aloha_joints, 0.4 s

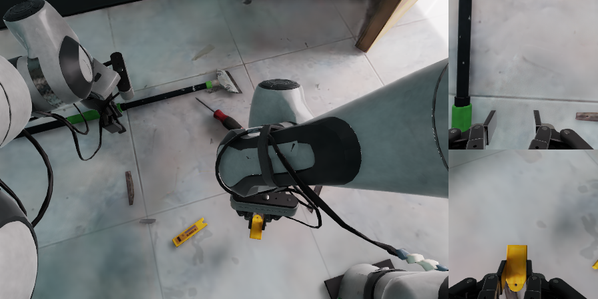R joints -18 0 45 -156 30 130 -154, 227 -102 61, -48 19 -86, 40 92 -2, 27. L joints -30 28 20 -111 -20 133 88, 585 169 70, -9 -9 -99, -99 -7 9, 50. Camera 148 -5 755, 38 -10 -92, -28 -96 -1
[-0.523, 0.492, 0.346, -1.942, -0.349, 2.313, 1.534, 0.56, -0.311, 0.001, 0.779, -2.716, 0.516, 2.269, -2.683, 0.30]

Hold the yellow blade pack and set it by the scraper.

[-0.593, 0.262, 0.349, -2.265, -0.367, 2.479, 1.470, 0.55, -0.375, 0.016, 0.715, -2.668, 0.594, 2.222, -2.670, 0.00]
